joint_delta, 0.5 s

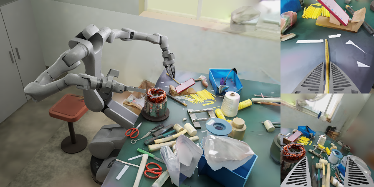R joints -136 -45 65 -152 45 -31 34, 438 -231 357, 79 53 -31, 61 -66 43, 119. L joints 96 73 -7 -70 -27 15 -66, 460 539 19, 43 -38 -82, -66 -75 0, 14. Camera 899 -1457 1226, -29 77 -56, 94 35 0

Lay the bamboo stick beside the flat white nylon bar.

R494441382531341578568501 L500500500500500500500486
